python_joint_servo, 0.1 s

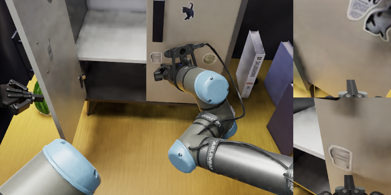R joints -37 -84 -124 -6 68 15, 529 -58 352, 78 37 -50, 42 -91 0, 0. L joints -34 -65 -117 -126 41 136, 380 321 348, 38 -78 -50, -90 -44 0, 0. Camera -198 -33 1039, 65 3 -76, 4 -100 0
right.servo_j([-0.654, -1.471, -2.172, -0.103, 1.179, 0.263])
right.gripper.move(0.000)
left.servo_j([-0.601, -1.138, -2.035, -2.196, 0.719, 2.372])
left.gripper.move(0.000)

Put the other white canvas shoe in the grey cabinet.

pass
